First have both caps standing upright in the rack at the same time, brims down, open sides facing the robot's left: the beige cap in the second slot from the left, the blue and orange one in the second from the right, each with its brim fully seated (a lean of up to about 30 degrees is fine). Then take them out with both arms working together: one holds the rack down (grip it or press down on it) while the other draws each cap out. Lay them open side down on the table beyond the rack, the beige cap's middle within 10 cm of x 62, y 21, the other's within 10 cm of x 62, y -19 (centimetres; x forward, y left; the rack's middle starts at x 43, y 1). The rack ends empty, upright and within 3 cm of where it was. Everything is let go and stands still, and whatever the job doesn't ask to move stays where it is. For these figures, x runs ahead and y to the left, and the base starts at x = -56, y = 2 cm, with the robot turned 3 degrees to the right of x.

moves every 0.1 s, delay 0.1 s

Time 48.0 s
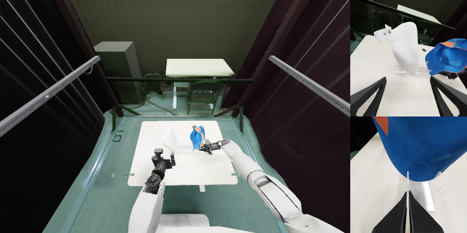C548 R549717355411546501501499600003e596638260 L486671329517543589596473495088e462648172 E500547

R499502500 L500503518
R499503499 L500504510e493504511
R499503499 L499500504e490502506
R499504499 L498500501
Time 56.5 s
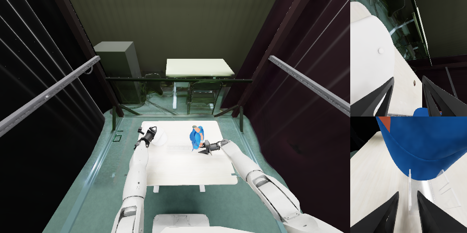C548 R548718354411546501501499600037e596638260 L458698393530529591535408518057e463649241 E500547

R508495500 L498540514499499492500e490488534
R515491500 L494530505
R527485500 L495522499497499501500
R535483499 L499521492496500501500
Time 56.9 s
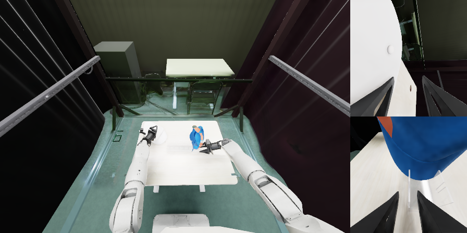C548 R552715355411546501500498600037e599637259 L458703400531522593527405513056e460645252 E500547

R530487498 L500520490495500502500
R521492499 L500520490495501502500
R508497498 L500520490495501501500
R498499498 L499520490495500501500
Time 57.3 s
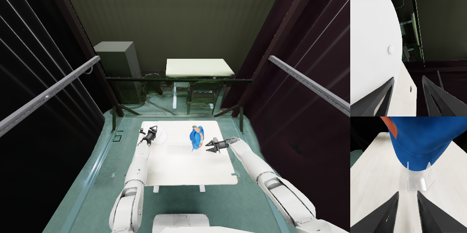C548 R563711355412547502501498600037e605636258 L458703400531522593528405513056e460645253 E500547

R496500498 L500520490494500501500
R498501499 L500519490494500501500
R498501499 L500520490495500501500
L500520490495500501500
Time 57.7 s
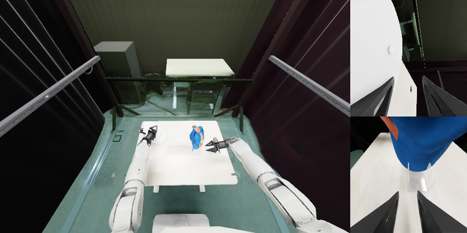C548 R562710355412547502501498600037e605636257 L458703401531522593528405513056e460645253 E500547

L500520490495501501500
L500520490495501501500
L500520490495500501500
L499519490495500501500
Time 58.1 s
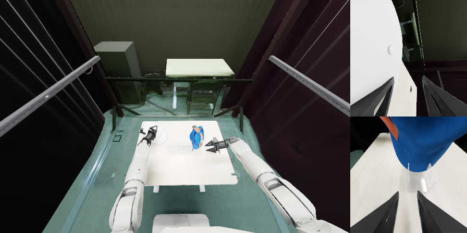C548 R561710355412547502501498600037e605637257 L458703401531522593528405513056e460645252 E500547

L499519490495500501500
L500514490495500501500
L500509490495500501500
L499498490495501501506
L497486491496501500506
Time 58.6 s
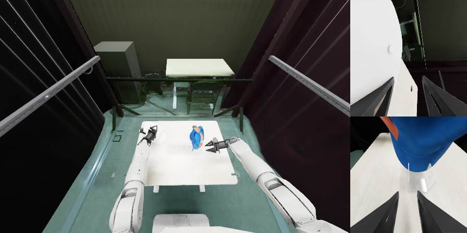C548 R561710355412547502501498600037e605637257 L458703399531526591529406517058e460646250 E500547

L486481491497502501515
L476478492498504501512
L458486488495508502519
L439490485494509503513
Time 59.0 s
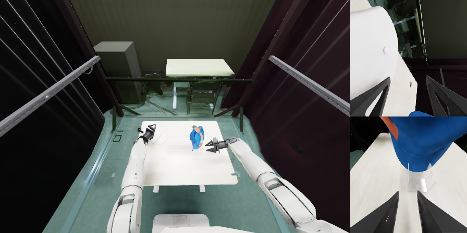C548 R561710355412547502501498600037e605637257 L454696396536530588531407519074e457647246 E500547

L430495484493509504512
L433498485493508505506
L454512488495506503500e453490503
L469522492497504502500e462489506
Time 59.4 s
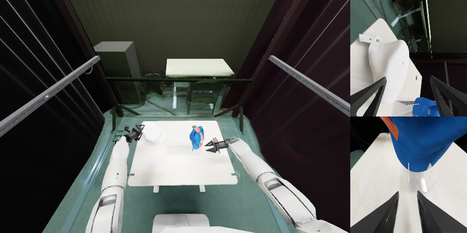C548 R561710355412547502501498600037e605637257 L428694390544539581538410523088e440645247 E500547

L485538493497503501500
L491546494
L498538496
L501525498
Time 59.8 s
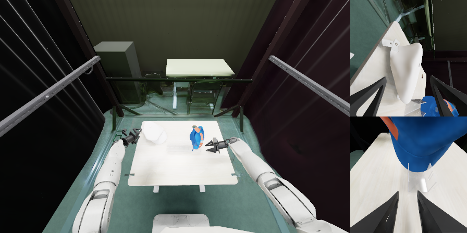C548 R561711355412547502501498600037e605637257 L425710388546542578539411524088e432641250 E500547

L500510500
L500503501
hold
L500502498
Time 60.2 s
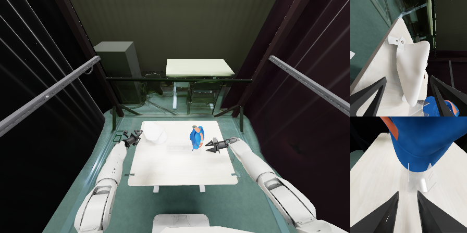C548 R561711355412547502501498600037e605637257 L425711388546541579539411524088e432640253 E500547

L500502498
L500502498
hold
L504504501502501499500
L507507504504502498500
L512512508504502498500
L514509514505502497500
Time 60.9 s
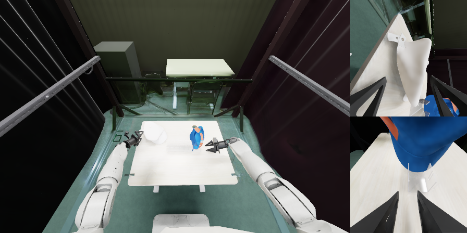C548 R561711355412547502501498600037e605637257 L428715388549537579537409519088e433638258 E500547

L514503519503501498500
L514499521
L513496523
L512497519
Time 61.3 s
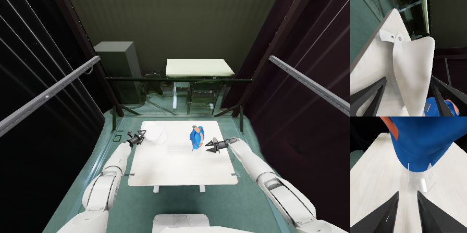C548 R561711355412547502501498600037e605637257 L432716395550534580536408516088e436631271 E500547

L509497515
L508497513e508482527
L507498512
L505498509
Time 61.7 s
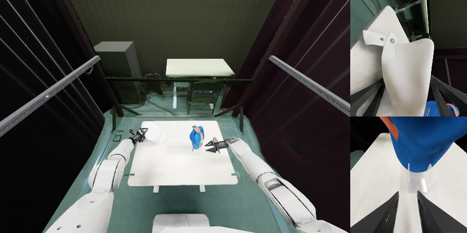C548 R560710355411546501501498600037e605637257 L435714401550533580536408516088e439624281 E500547

R502502499 L502502502
R503501500 L501504499
L500503498
L500502499
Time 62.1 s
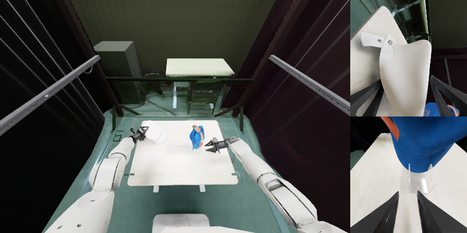C548 R561709354412547501500498600037e605637257 L436713401550534579537408516088e439623281 E500547

Le500499503
Le501497505
L502502500
L506502500
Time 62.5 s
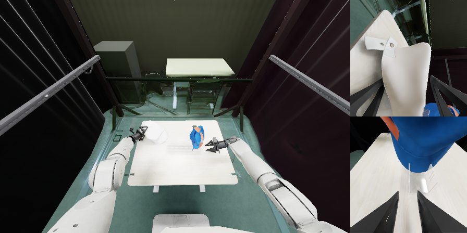C548 R561709354412547501501499600037e605637257 L435714400550534580536408516088e440623282 E500547

L504502500
L499499502
L498500501
L498502500
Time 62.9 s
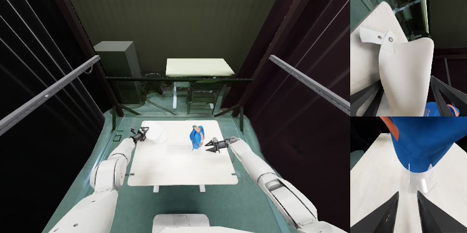C548 R561709354412547501501499600037e605637257 L437714400551534579536408516088e440622282 E500547

hold
Le498504497
Le498505496
Le498505496
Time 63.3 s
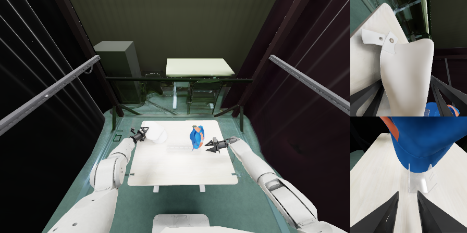C548 R561709354412547501501499600037e605637257 L437714400550534579536408517088e440622283 E500547

Le498505496
L501497500503501500500
L502493501506502500500
L502489501510502500500
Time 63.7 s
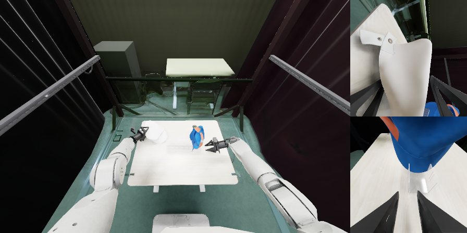C548 R561709354412547501501499600037e605637257 L437712401551530580536407512088e440622282 E500547

L502487500512503500500
L502489499510502500500
R500502500 L500493499508502500500e499503500
R500503499 L501501496504501500470e499496506
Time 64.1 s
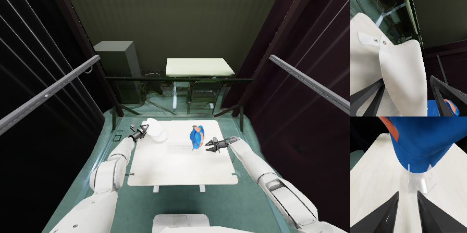C548 R561708355412547501501498600037e606637256 L437705402554517583536407496088e440623281 E500547

L502505498500501500470
L500494506501500499481
L500495505501500499488
L500499501501500500488
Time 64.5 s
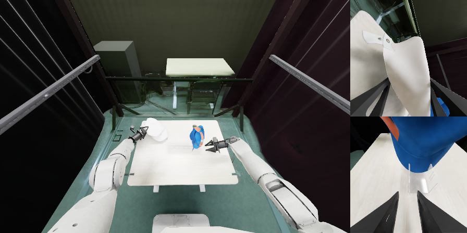C547 R560710355412547501501499600037e605638257 L437708402555518582537407496071e439624283 E500547

L499500500500499500488
hold
L501502497e500493507
L502508496e500487513
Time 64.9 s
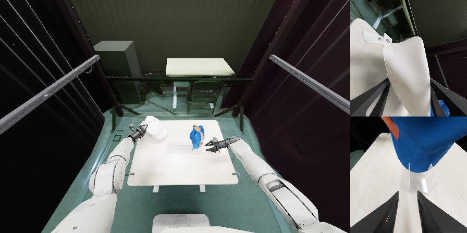C547 R560710355412547501501499600037e605638257 L436708401554517583536407496071e439626281 E500547

L501499503
L499489509
L499492504
L499498500
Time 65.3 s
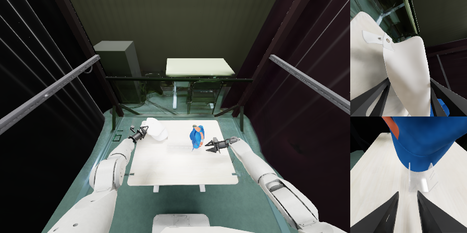C547 R561710355412547501501499600037e605638257 L437707403554518582537407496071e439624283 E500547

hold
hold
L500496502
L501496502
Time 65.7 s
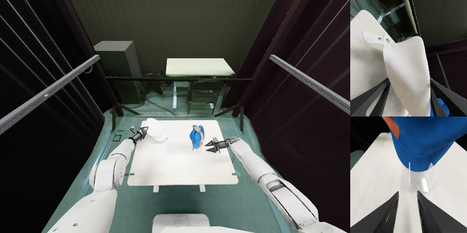C547 R561710355412547501501499600037e605638257 L437708402554519582537407497071e439624284 E500547

L500498501
hold
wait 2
L501495500
L501493501500499500490
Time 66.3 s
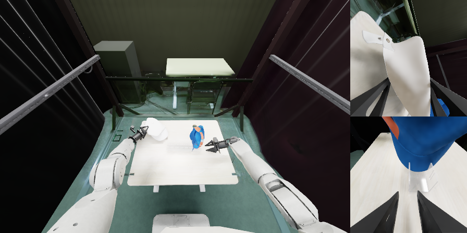C547 R561710355412547502501499600037e605638257 L438708402554518582537407497071e439623284 E500547

R500497501 L501491500
R499496501 L504490500500497501490e508538454
R499498500e501500500 L506489499500496501490e511550443
L513484496500493500490e520558432
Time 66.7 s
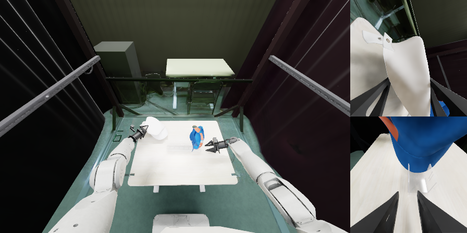C548 R560709355411546501500498600037e605637257 L437702405551517584538408496071e442626277 E500547

R503505498 L526495489498488501490e536557429
R502505498 L537499489498482502490e551550434
L539502492500482501490e552537450
L538507493500484501490e546524466
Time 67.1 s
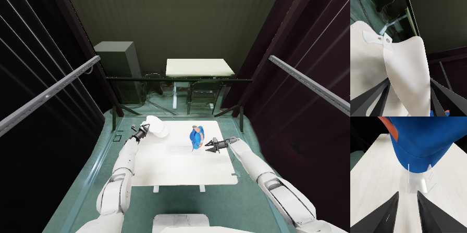C548 R561710355411546501501499600037e605637257 L443702403536520591541409504070e450638263 E500547

L529516493499491499490e528510487
L515520497500497499490
L497514501
L493508503
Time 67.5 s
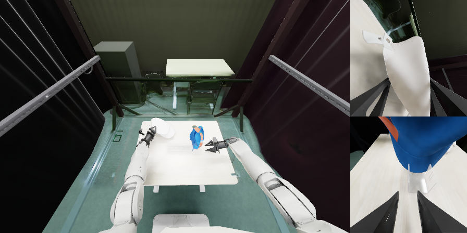C548 R561710355411546501501499600037e605637257 L453709401529521593539408508070e460642258 E500547

L497501503
L499501502
hold
hold
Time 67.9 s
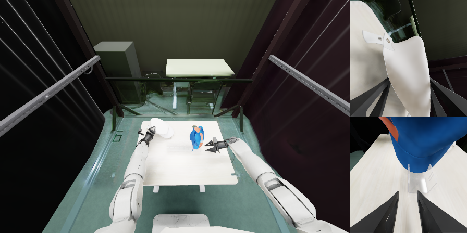C548 R561710355411546501501499600037e605637257 L452709402528520594539408508070e459641260 E500547

hold
hold
hold
R501498499500501501500 L499500500500499501514
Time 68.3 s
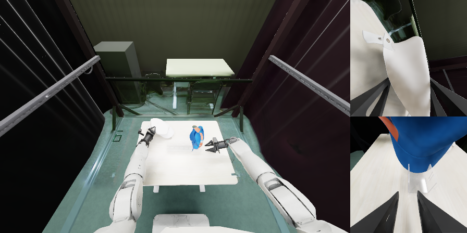C548 R561710355411546501501499600037e605637256 L452710402529520594539408508070e459641260 E500547

R502496497500503501500 L500501500500499501508
R505494494500506501500 L499502499500500500517
R508493492500507501500 L500504498499500500511
R512489487499511501507 L499507498495499499507
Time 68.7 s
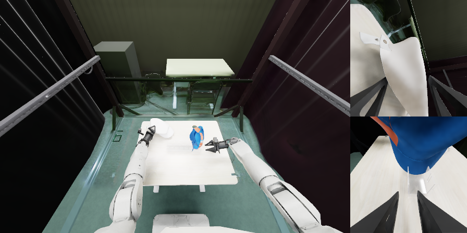C548 R561707354411545507507498600037e609638250 L451709402528520594539408508088e459641260 E500547

R513484484499514502507 L499510499492499498500
R514481480499515502506 L497513495488499497500
R514484478498515502500 L496516490485498496500
R513484478498516502500 L492509479490498497500
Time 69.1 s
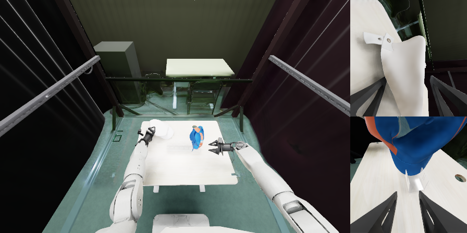C548 R567698350413542526528499596044e616640235 L449714401527535590537410524088e460642258 E500547

R508489483499510502500 L496503483497499499500
R508488483499510502500 L494508473498500499500
R507492490499509501500 L497510480e495510479
R507484487500511502505 L494495476e495514467
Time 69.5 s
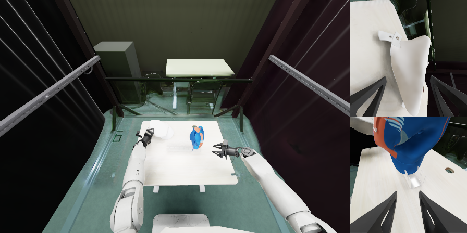C548 R570691346417539540543500590045e621640220 L448714393527536589534410526088e461646251 E500547

R505493488499508501505 L495497482
R508485484499511502500 L491485478502501501500
R507486485498514502500 L500487469501509506488
R506480485500516503500 L510474466505516510488
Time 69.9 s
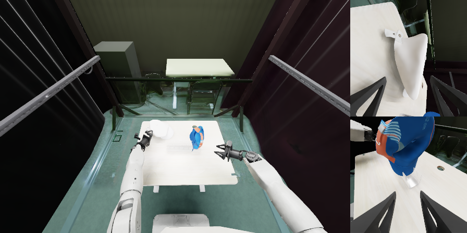C548 R575685343424539553558502582049e621640208 L447707386530535589537410523084e457649240 E500547

R498484484499517503500 L522480464508527518482
R491484484498518504500 L531482464511534522490
R482483487499518505500 L533484464511538525484e436496480
R478484491499518505500 L530480466512538526490e432490488
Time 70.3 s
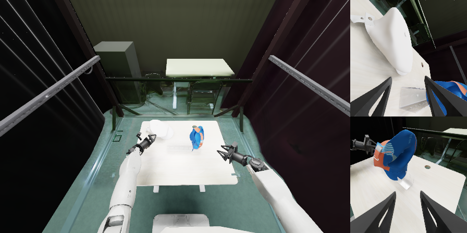C548 R575678339439537570577505564049e615642194 L460701373554536576561421495061e445651229 E500547

R477487494499517505500 L532480468513540526490e432485498
R477487496500516504500 L536483467514543528500e434480508
R477486497500517504500 L539491472514544529494e441477523
R476484498500518504500 L540495480515545529500e450474536
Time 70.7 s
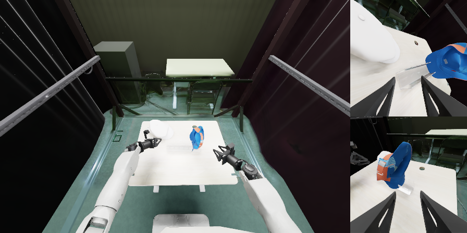C548 R567672338456534583590509543049e600646184 L474696363572545552569444454050e427646230 E500547

R474483497499519504500 L538499488515543528495e463473546
R472484497499519505500 L531499497514538524500e476475549
R482490498500511504500 L520498502510525516500e488483537
R485491499500510503505 L521500501510525516500e494484536
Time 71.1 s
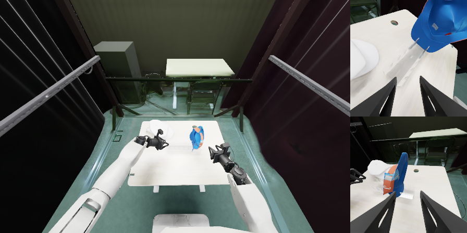C548 R557666337474533591596515522049e582649179 L488696358575562524549472418046e417639242 E500547

R496496500500507501505 L514500502507517511500
R491492499500510502500 L520503498507520513500
R490495499500506502500 L513500502506513509500
R487492499500509502500 L524505498507521513494
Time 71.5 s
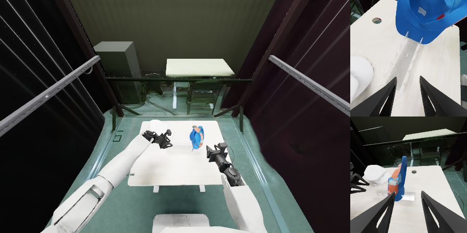C548 R556663337485533593598515510053e571649178 L495699356567573510529487405046e417634253 E500547

R485491499499513503500 L531502501509526515494
R489493499499510502500 L526505498507522514500
R484494499500505503500e494501500 L527502506506514506500
R493496499500506501500e505502501 L524512505505510505500
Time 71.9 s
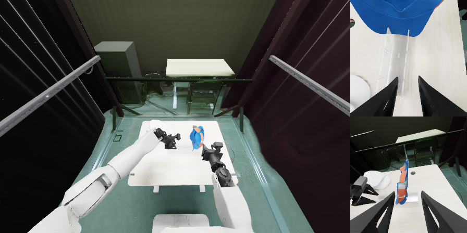C548 R549661336495534594598519498053e560648177 L506700356558581501504498400040e421631262 E500547

R500496500500506500500 L515521500502506505500
R496494501501504501500 L513517497
R495496501e501502502 L509509498
R499498501e505502502 L504505499
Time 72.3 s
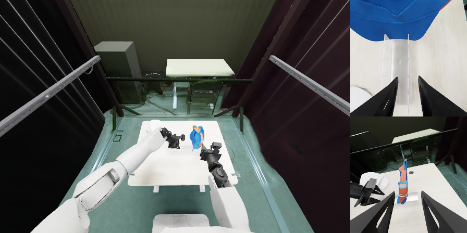C548 R549660336501534594598519492053e561648177 L510705356554584499499500400040e426631266 E500547

R502500501 L500503499
R503500501 L499503500
R501499501 L499503499
L499502499
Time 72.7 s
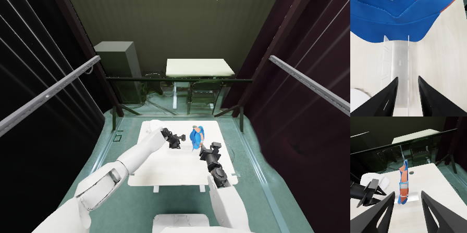C548 R549660336501534594598519492053e562648177 L510705356554584499499500400040e426631266 E500547

L500502499
L500502499
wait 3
L502508500500500500494
L504515500500500500494
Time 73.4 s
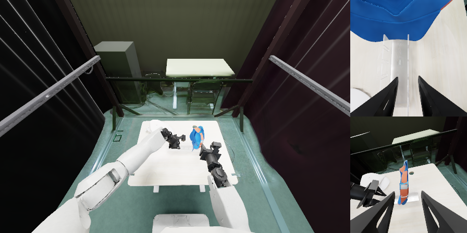C548 R549660336501534594598519492053e562648177 L509706356554584500499500400038e427631266 E500547

L508524499500500500488
Re515503503 L514527498500500500492
R500502501e517503504 L515523498500500500494
R499502502 L513517498
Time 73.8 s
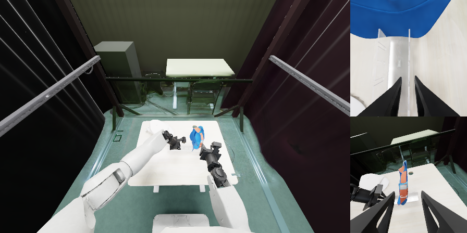C548 R548659336500534594598520492053e563649178 L513716356554584500500500400026e432633266 E500547

R501504508499502499500 L507508500500501500486
R494505513499503500500 L503503501500501500486
R490506518499503500500e501507521 L500501501500500500481
R491507519499502499500e505507523 L499501501500500500489
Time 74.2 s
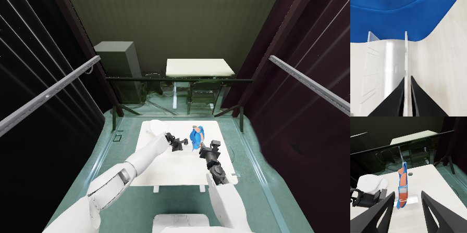C548 R548660340505534594598518488053e564650182 L515718355555584499499500400003e435634266 E500547

R494506516499501499500
R498506513500502499500
R498504506 L499502500
R498504502e511503505 L499503500
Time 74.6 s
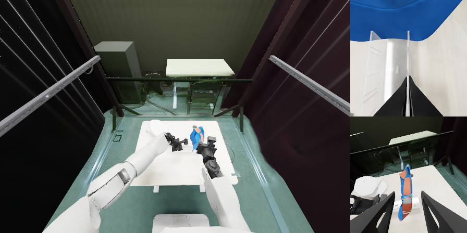C548 R547661346507533594598517487053e564652187 L515718355555584499498500400003e435634266 E500547

R499503499e514502503 L499505500
R498503499 L499505500
R501502500 L499504501
R500502500 L499503501
